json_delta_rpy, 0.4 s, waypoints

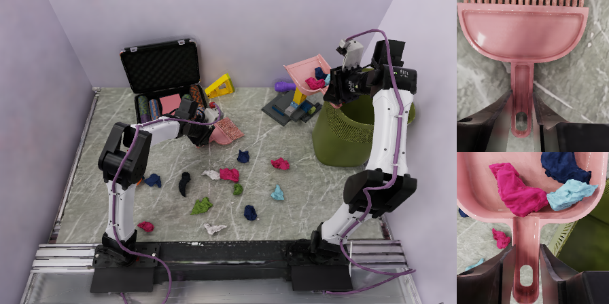R 397 -321 335, 66 37 -65, 45 -89 -5, 26. L 438 68 31, 37 -53 -76, -82 -58 0, 21. Camera -180 9 947, 52 -3 -85, -2 -100 3

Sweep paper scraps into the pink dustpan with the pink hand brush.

{"right": {"position": {"x": -10.6, "y": -69.7, "z": 24.1}, "rotation": {"roll": -0.7, "pitch": -3.3, "yaw": -16.9}, "grip": 0.00}, "left": {"position": {"x": -5.7, "y": -8.9, "z": -8.6}, "rotation": {"roll": -0.4, "pitch": 0.0, "yaw": -1.7}, "grip": 0.50}}
